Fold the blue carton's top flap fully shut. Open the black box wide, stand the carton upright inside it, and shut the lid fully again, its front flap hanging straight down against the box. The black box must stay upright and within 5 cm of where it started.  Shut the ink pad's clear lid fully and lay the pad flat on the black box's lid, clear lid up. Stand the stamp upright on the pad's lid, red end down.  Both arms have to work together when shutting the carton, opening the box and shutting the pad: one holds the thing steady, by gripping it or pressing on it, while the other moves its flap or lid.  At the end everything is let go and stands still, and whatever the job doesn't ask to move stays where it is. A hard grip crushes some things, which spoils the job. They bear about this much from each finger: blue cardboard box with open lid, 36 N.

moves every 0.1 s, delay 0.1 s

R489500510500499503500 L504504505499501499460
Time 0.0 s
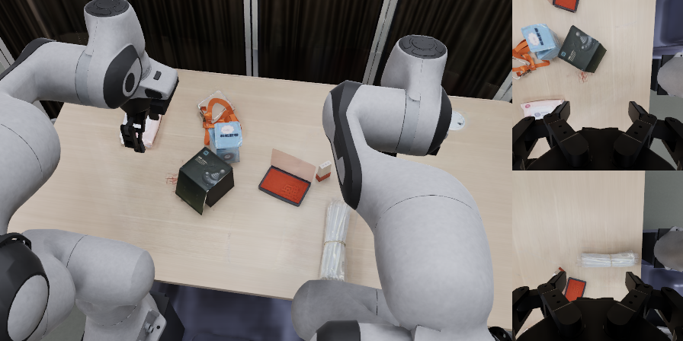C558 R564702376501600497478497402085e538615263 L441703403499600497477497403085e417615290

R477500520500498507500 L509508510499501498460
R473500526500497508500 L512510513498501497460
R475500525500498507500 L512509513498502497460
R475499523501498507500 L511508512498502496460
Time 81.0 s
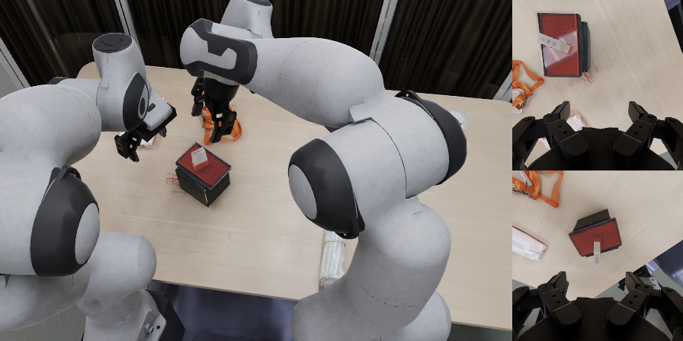C558 R470714415464591478550500414085e537613325 L436728412500600500437500422085e429610306

done
